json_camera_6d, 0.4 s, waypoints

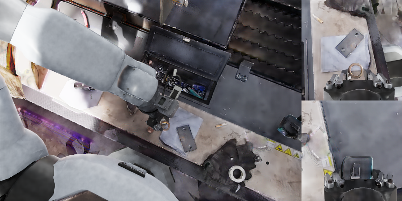R 538 104 737, -11 22 97, 60 -76 24, 73. L 50 90 707, 28 45 85, -53 81 -26, 39. Camera 773, 0 -29 -96
{"right": {"position": [0.538, 0.104, 0.737], "rotation": [-0.790, -0.611, 0.050, 0.603, -0.759, 0.244], "gripper": 0.073}, "left": {"position": [0.050, 0.090, 0.707], "rotation": [0.802, 0.375, -0.464, -0.529, 0.808, -0.261], "gripper": 0.039}}

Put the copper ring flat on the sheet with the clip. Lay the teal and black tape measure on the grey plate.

{"right": {"position": [0.562, 0.099, 0.750], "rotation": [-0.740, -0.670, 0.061, 0.664, -0.713, 0.227], "gripper": 0.061}, "left": {"position": [-0.010, 0.066, 0.713], "rotation": [0.856, 0.290, -0.428, -0.425, 0.866, -0.265], "gripper": 0.025}}
